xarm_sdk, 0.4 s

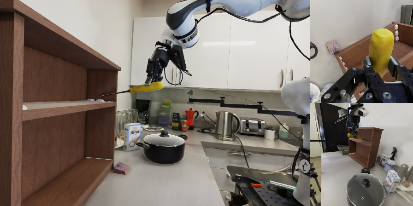R 571 -72 400, 23 39 -89, 18 88 44, 35. Camera 424 530 354, 19 -98 -4, -98 -20 5
arm.set_servo_cartesian([571.2, -71.6, 399.9, 153.9, 7.5, 165.0])
arm.set_gripper_position(336)

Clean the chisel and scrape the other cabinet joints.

arm.set_servo_cartesian([580.0, -73.9, 385.8, 154.7, 8.1, 165.7])
arm.set_gripper_position(4)
